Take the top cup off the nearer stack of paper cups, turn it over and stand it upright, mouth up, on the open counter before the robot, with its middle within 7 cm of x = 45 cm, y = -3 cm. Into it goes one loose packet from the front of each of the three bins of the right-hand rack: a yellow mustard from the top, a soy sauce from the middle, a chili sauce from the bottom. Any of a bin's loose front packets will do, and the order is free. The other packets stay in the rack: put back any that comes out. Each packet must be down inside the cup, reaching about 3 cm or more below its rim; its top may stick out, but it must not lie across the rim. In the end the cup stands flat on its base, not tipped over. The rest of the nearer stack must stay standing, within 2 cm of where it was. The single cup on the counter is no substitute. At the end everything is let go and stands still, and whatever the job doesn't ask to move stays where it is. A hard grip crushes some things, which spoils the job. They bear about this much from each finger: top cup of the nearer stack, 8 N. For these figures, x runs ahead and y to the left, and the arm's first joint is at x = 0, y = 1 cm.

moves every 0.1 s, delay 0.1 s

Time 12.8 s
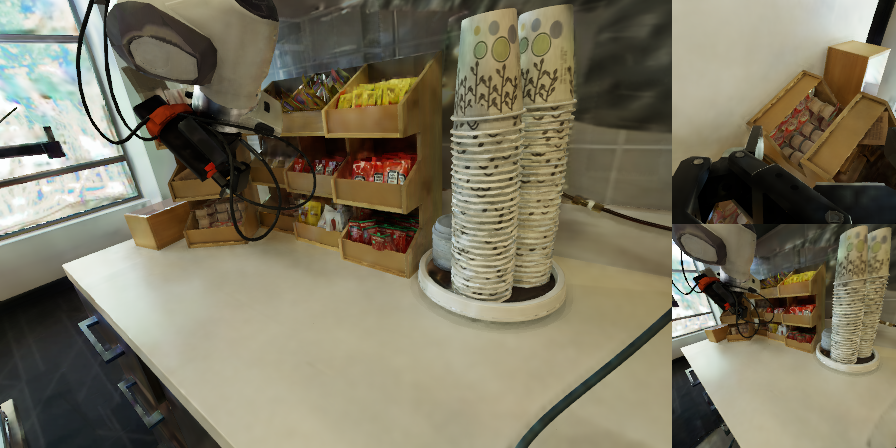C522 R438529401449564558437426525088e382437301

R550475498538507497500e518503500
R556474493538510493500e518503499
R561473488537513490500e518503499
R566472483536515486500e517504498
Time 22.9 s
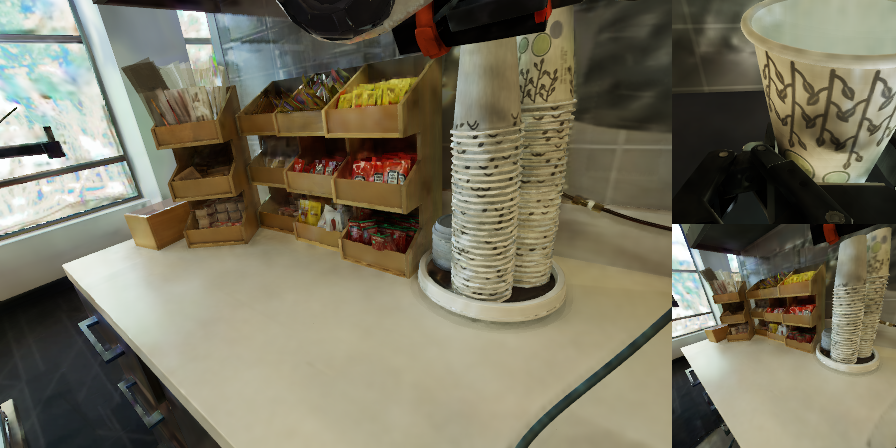C522 R550451363555465576419500559068e400442302

R499504504
R499503504
R499503503
R500502502
hold
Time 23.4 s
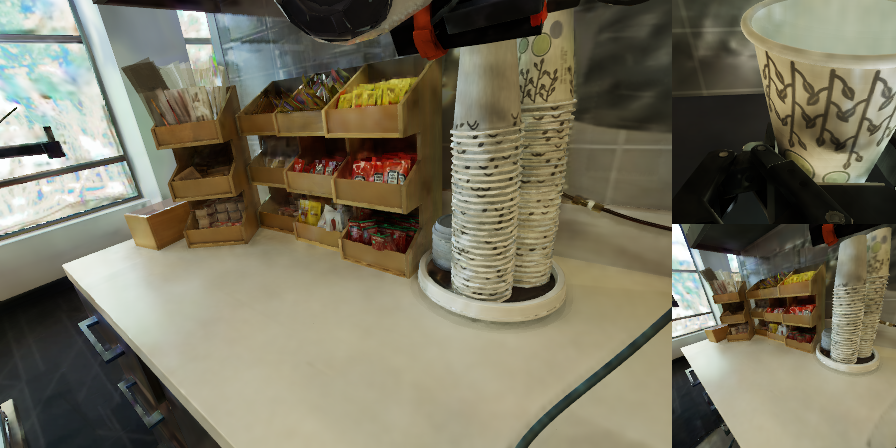C522 R550452364555466576419499559068e400442302

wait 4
R491500492
R483500485
R461502471501499502500
R439503459503498505500
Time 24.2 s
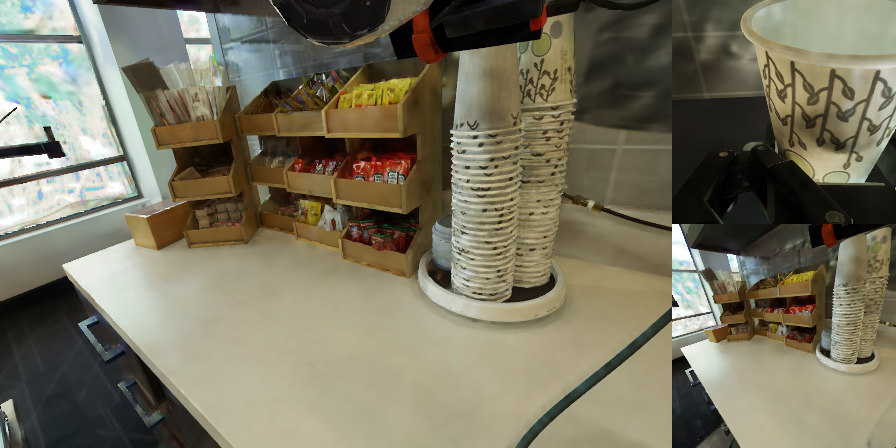C522 R549453363556467576419499559068e398441301

R424516466507492519500
R416529478511487531500
R415546498515483545500
R418558512517480554500
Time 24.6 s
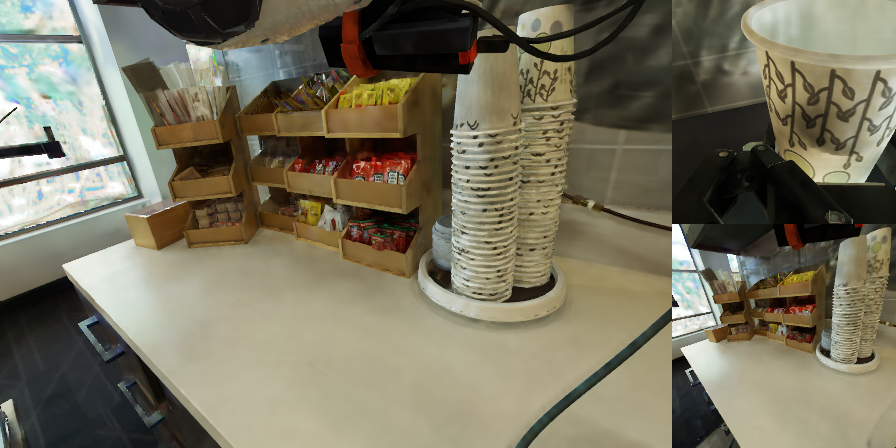C522 R533460355556475579417478552068e386437293

R419566522518478562500
R420570527519476566500
R423569527519476567500
R426567525519477566500
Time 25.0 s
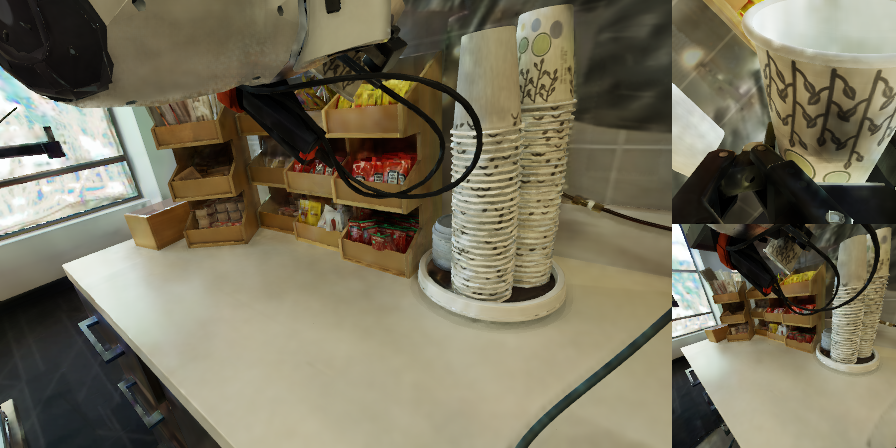C522 R512481361546494589440424526068e375436288

R429564524517481566500
R432564523515484566500
R433567523509491569500
R434572524503495572500
